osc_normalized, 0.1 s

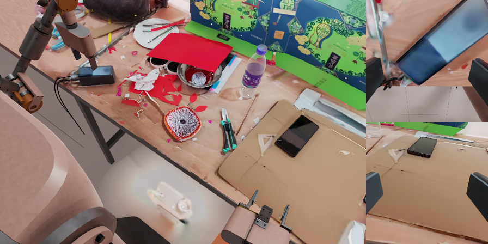R 381 -378 98, 94 5 -33, 9 -99 11, 78. L 450 405 100, -1 0 -100, -1 -100 0, 78. Camera 54 -324 867, 43 32 -84, 59 -81 0

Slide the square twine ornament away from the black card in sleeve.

[0.020, 0.090, 0.012, -0.085, -0.014, 0.063, -1.00, 0.000, 0.000, 0.000, 0.000, 0.000, 0.000, -1.00]
